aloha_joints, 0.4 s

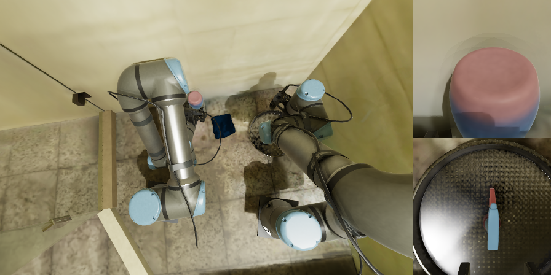R joints -72 -102 -133 -37 90 -40, 426 -253 182, -1 -1 -100, 85 -53 0, 45. L joints -74 -158 -144 88 78 9, 489 190 117, 84 1 -54, 1 -100 0, 87. Camera 101 11 1059, 24 9 -97, 13 -99 -6
[-1.295, -2.766, -2.520, 1.532, 1.363, 0.150, 0.99, -1.258, -1.774, -2.323, -0.654, 1.567, -0.699, 0.52]

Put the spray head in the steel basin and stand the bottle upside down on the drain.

[-1.240, -2.320, -2.683, 1.025, 1.388, 0.231, 1.00, -1.258, -1.709, -2.302, -0.734, 1.567, -0.699, 0.52]
